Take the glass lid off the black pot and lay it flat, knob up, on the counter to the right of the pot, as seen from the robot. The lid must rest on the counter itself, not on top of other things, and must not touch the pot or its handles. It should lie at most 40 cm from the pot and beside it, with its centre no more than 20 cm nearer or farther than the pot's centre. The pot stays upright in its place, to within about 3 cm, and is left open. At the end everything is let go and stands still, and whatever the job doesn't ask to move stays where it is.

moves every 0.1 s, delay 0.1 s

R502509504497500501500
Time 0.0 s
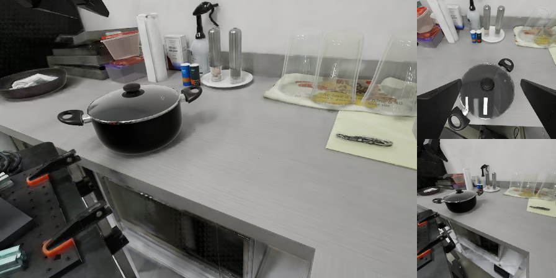C532 R443507385536564568588500453086

R506532512491500505500
R509559520484500509500
R508575520480500511500
R505572514481501511500
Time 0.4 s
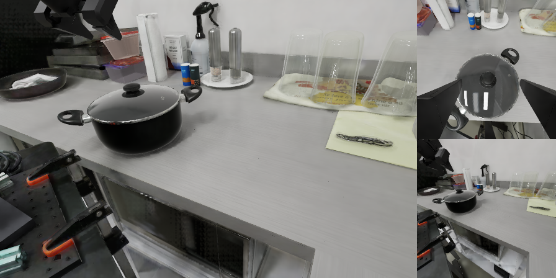C532 R446523390530576557588500453086

R503550507487501507500
R501521503494500503500
R500504501
R501498501
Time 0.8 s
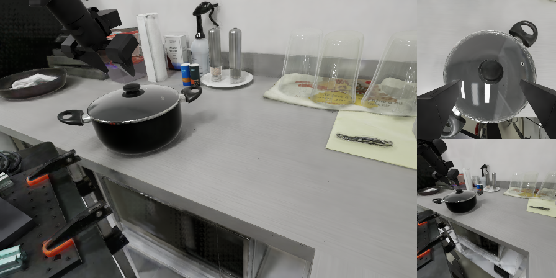C532 R447540393523587544588501453086

hold
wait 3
R504512507
R510536518
R511544519500501500500
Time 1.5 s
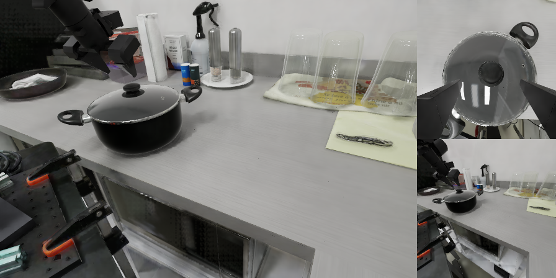C532 R448545396523586545588501453086

R506526510
R502506502
hold
hold
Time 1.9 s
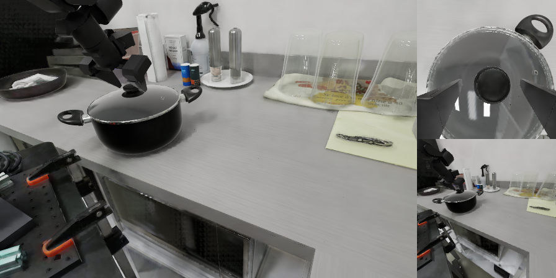C532 R450552399523586545588501452086

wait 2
R500500500500500500460
R500500500500500500460
R500500500500500500460
R500500500500500500460
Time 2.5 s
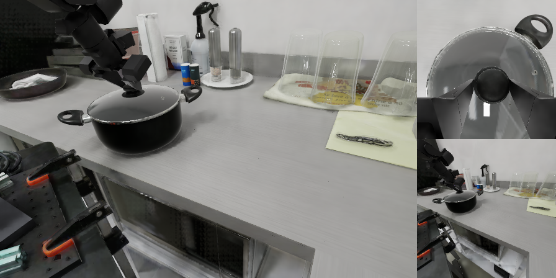C532 R450552399523586545588501452047

R500500500500500500460
R500500500500500500460
R500500500500500500460
R500500500500500500460
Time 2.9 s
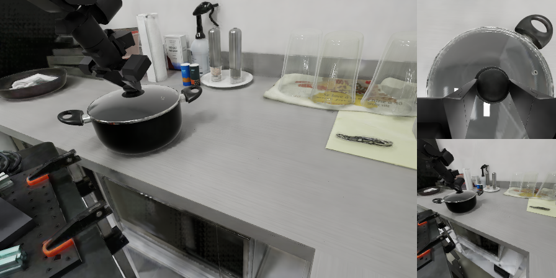C532 R450552399523586545588501452041

R500493500
R500485500
R501472500
R500462501
R500473502
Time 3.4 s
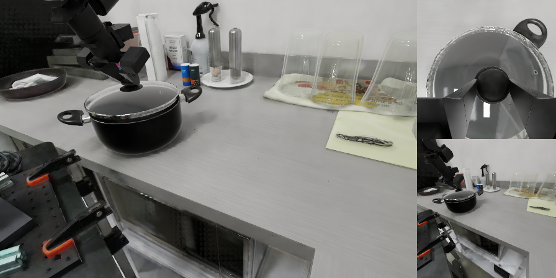C532 R450544398523587543588501452041

R500489501
hold
R500498501
R501497501
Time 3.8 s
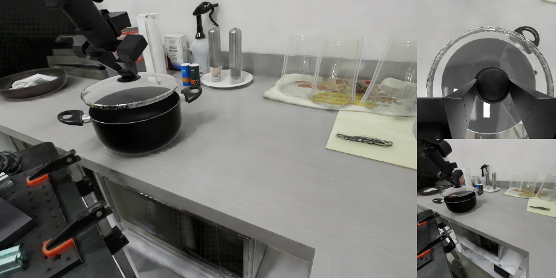C532 R450542398523587544588501452041

R500498501
R500498501
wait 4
R509499500500502500490
R532496499500508500490
R562495494500515500490
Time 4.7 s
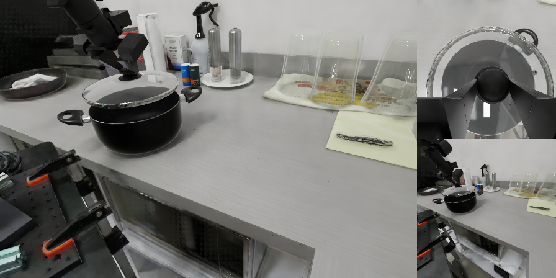C532 R455541399525587543586501449041

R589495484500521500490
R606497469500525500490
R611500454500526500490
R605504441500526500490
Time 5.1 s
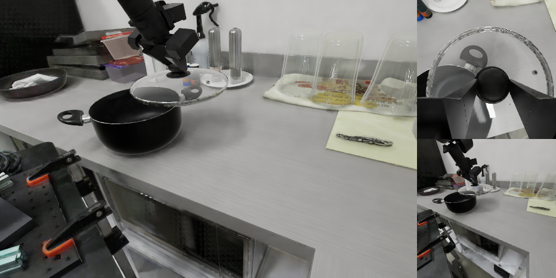C532 R488540389536586535568501427041

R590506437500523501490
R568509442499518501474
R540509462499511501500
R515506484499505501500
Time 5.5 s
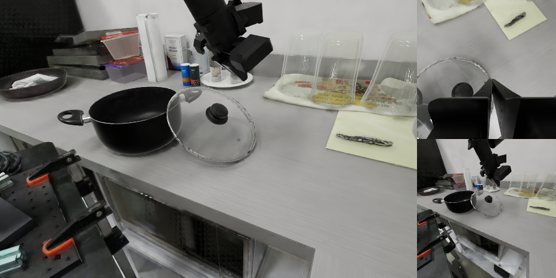C532 R522541364546586522542501409000

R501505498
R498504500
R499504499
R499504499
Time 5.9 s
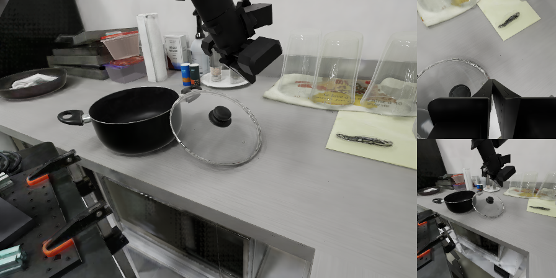C532 R522541364546586522542501409000

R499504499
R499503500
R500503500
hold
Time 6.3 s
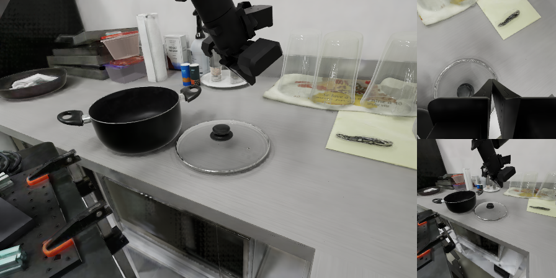C532 R522542364545587522542501409000

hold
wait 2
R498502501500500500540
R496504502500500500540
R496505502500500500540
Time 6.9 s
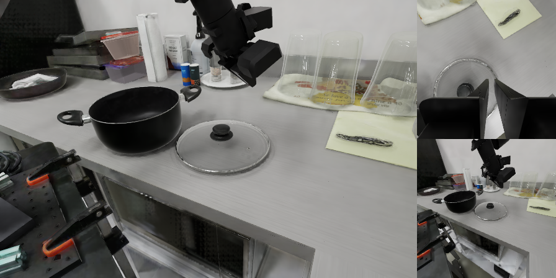C532 R521543364545587521542501409029

R496504502500500500540
R496504502500500500538
R497504502500500500527
R497503502500499500505
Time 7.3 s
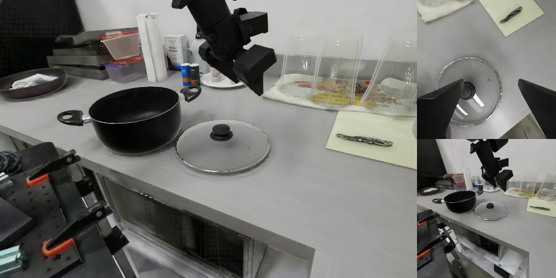C532 R520544365545587521542501409088

R497503502
R497503501
R497504501
R496503502
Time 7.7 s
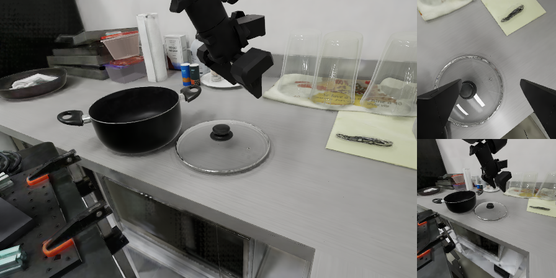C532 R519546365545587522542501409086

R497503502
R497504501
R497503502
R497502502
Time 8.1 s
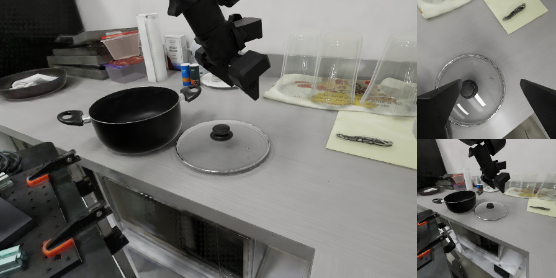C532 R518547366545587522543501410086

R498502501
hold
hold
hold
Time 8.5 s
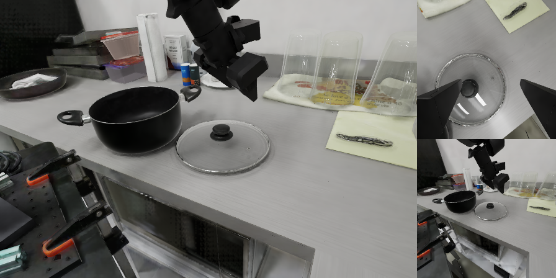C532 R517547366545587522543501410086

R497504503
R489514509500497500500
R479526515500493500500
R471535518500491500500
R467536517500491500500
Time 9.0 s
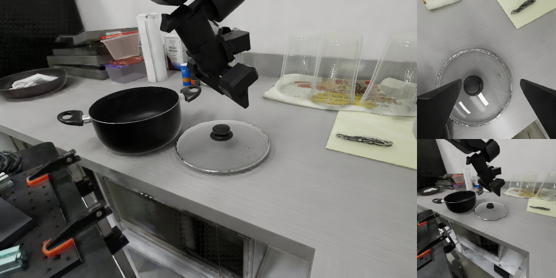C532 R512554370544587524547501412086

R469531513500492500500
R478521508500495500500
R491508503
R498501500
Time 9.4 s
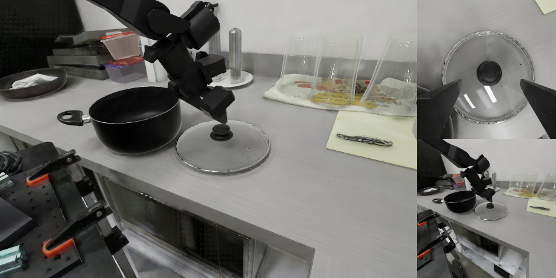C532 R502565375541587528555501417086

hold
hold
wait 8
R506512505
R514534513
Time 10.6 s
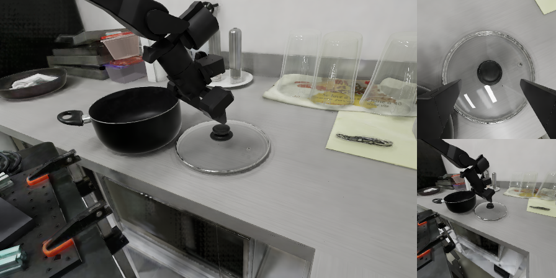C532 R502566375541587528555501417086

R516541514
R508524507
R502506502
R501498501
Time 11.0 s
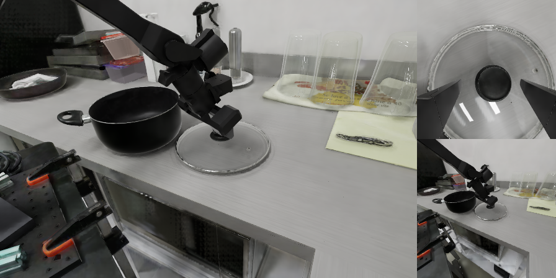C532 R506577378541587528556501417086

hold
hold
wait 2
R500500500500499500460
R500500500500499500460
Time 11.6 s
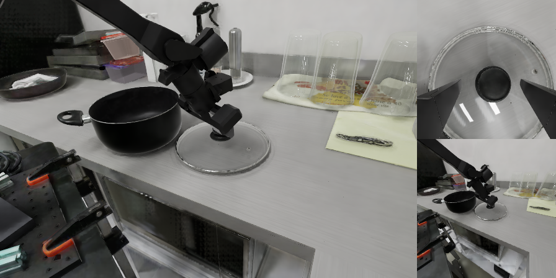C532 R506576379541587528556501417071

R500500500500500500460
R500500500500500500460
R499500501500500500460
R500500500500500500460
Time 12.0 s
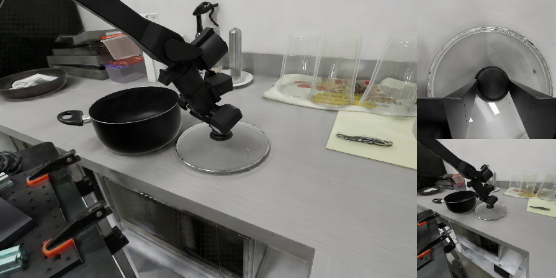C532 R506576378541587528556501417041

R500500499500500501460
R500500500500500500460
R503493498
R504488496
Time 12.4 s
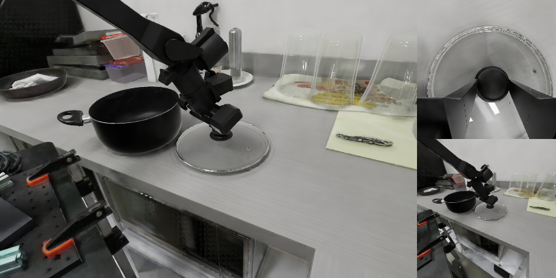C532 R506576378541587528556501417041

R512481490
R520475485
R515482490
R506492496
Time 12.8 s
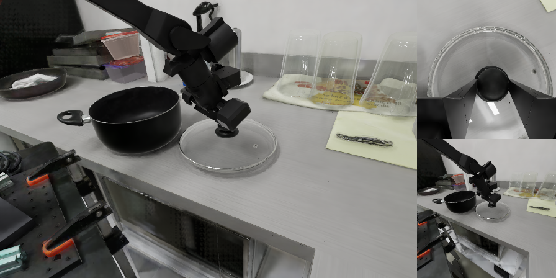C532 R511570373541587527555500417041

R500497502
R501497501
R502497500
R501496501
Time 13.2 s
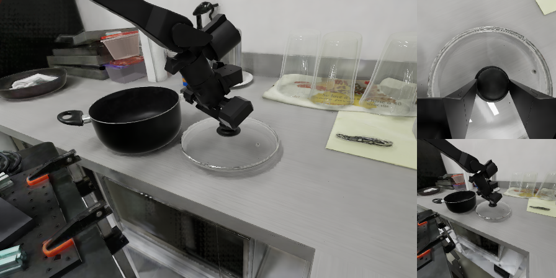C532 R511570374540587528556501417041

R501497500
R501497501
R501499500
hold
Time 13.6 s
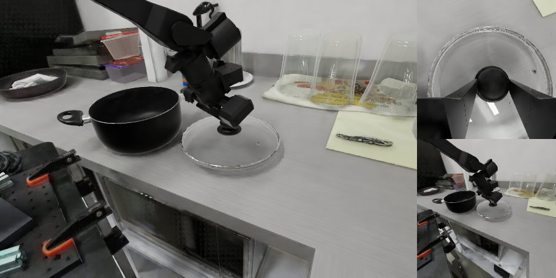C532 R511569374541587528556501417041

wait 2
R512505490500504500490
R532513471500513500490
R538515464500516500490
R522509477500510500490
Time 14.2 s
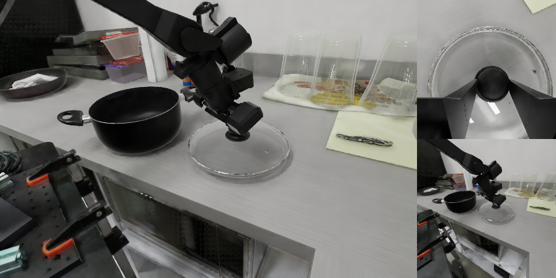C532 R520573364544587522543501410041

R506502495
R499499503
hold
hold
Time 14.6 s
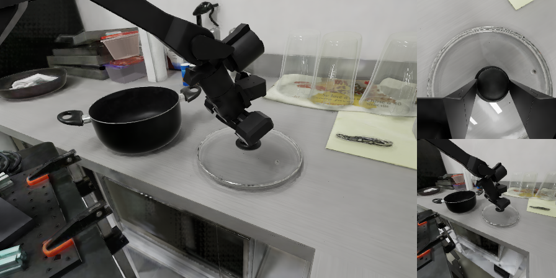C532 R521574363544587521542501409041

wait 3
R500501500
R500503500
R500505500
R500506500
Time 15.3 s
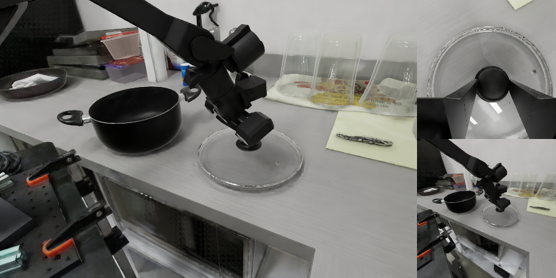C532 R521574363545587522542501409041

R500505500
R499504500
R499505500
R500506500
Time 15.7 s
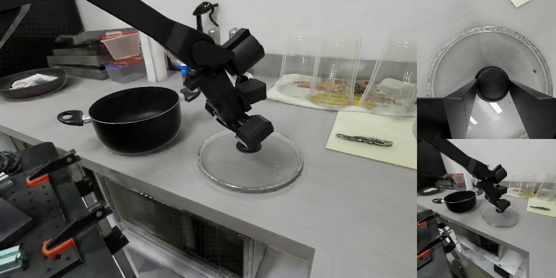C532 R521576363545587522542501409041

R500506500
R499506500
R498506500
R498508500
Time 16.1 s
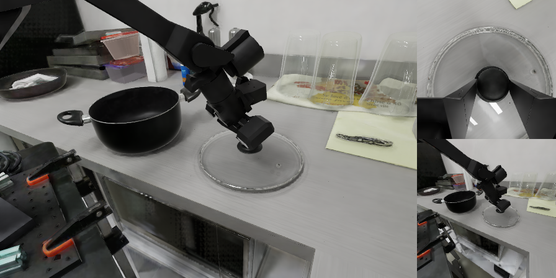C532 R522576363546586522542501409041

R500500500500500500490
R500500500
hold
R499503501
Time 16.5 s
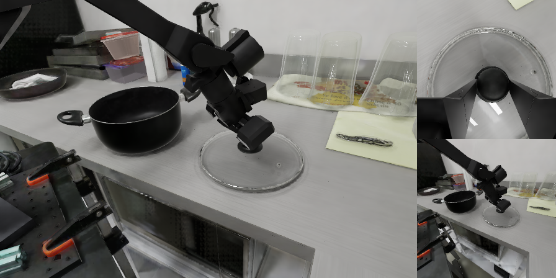C532 R522576363546586522542501409041

R499503500
R499502500500500501540
R499501500500500501540
R497496499500500500540
R495492498500500500523
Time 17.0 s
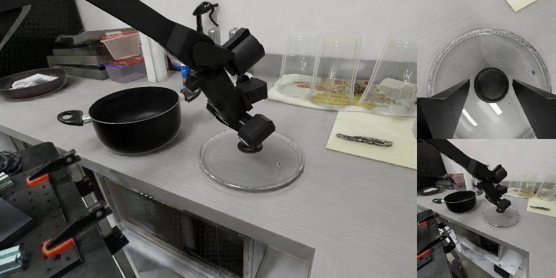C532 R523575364547586522542501409073

R491475496
R488459494
R486449493
R486450493
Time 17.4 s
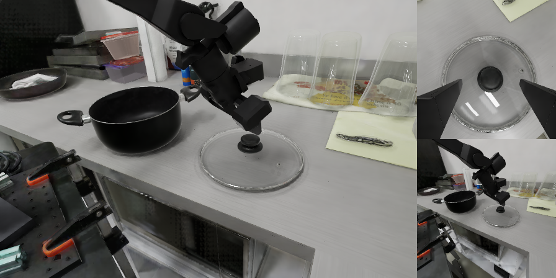C532 R519562362547585522542501409085

R491471496
R496493498
R498505499
R499505499
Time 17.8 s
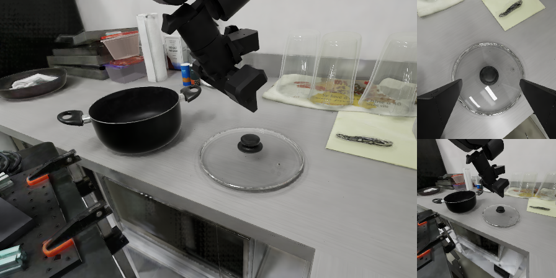C532 R517551361547585522542501409085

R499504500
R499503500
R499502500
R499502500
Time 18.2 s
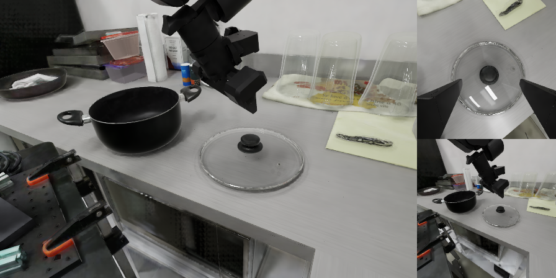C532 R517552361547585522542501409085

hold
hold
hold
hold
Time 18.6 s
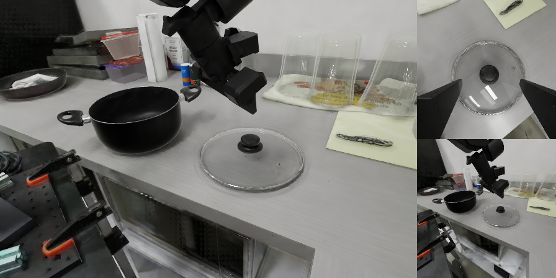C532 R517552361547586522542501409085

hold
hold
hold
hold
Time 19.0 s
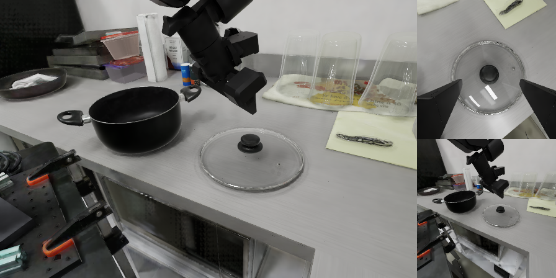C532 R517552361547586522542501409085

hold
hold
hold
hold
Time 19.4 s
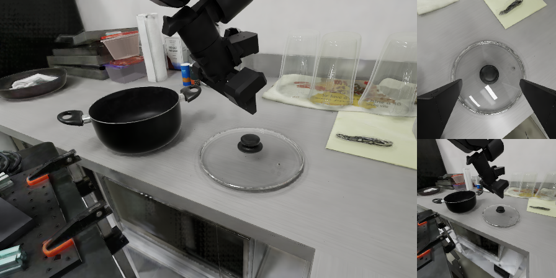C532 R517552361547586522542501409085

done
